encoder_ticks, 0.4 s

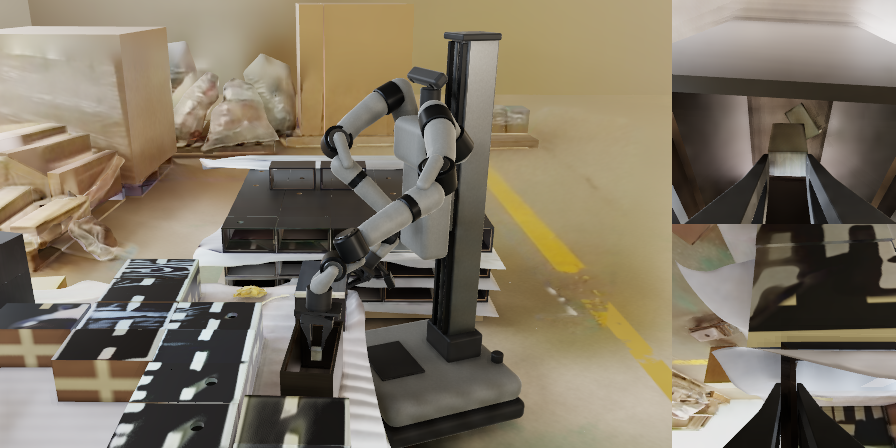R joints -68 -18 -132 -102 -31 77 -64, 258 50 39, 56 -23 -80, 38 93 0, 9. L joints -50 55 -49 -57 -29 -31 -60, 479 452 107, 7 5 -100, -92 39 -5, 23. Camera 852 1648 851, -31 -89 -34, -94 33 0
1276,1841,544,885,1697,2929,1324,9,1485,2669,1494,1397,1712,1699,1367,23

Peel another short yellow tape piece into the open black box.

1276,1841,544,885,1697,2929,1324,0,1509,2644,1510,1424,1684,1690,1385,19
